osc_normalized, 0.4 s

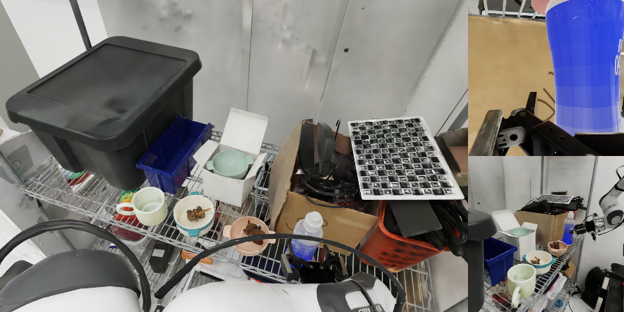R 647 -390 105, 87 37 -34, -38 92 3, 88. Camera 228 -346 800, 66 27 -70, 40 -92 2

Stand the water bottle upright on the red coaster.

[-0.286, -0.132, 0.146, 0.000, 0.000, 0.000, -1.00]
